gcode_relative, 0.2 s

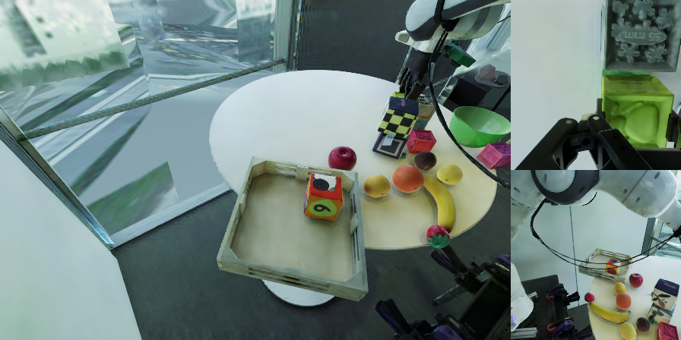R 654 -345 95, 0 0 -100, -72 69 0, 50. Camera 315 448 518, 58 -38 -72, -55 -84 0

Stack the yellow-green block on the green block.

G91 G1 X0.1 Y0.6 Z-0.5 A0.0 B0.0 C0.0 S17.6
